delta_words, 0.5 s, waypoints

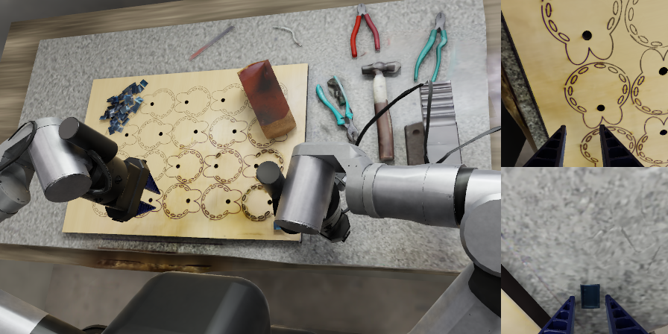R -88 855 133, -1 100 0, 83 1 -55, 27. L -428 762 196, -1 100 0, 26 0 97, 30. Camera 870, -26 92 30, 96 27 0

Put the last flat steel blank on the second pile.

R right 1 down 2 near 1 tipaway 0 close 27 L right 0 close 1
